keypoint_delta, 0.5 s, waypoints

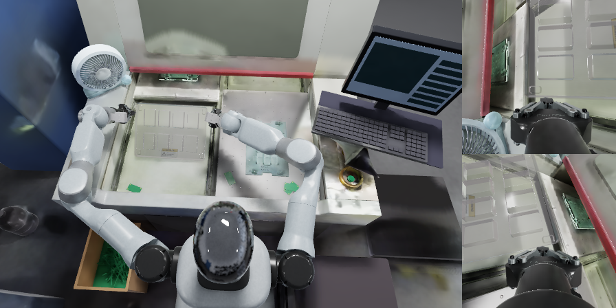R -108 1159 840, -41 67 62, 29 -55 78, 0. L -474 1156 858, 23 74 63, -4 66 -75, 0. Camera 1301, 1 88 47, 100 -1 0

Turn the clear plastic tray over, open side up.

R502462501498451545497443537 L503466498512446549511438539
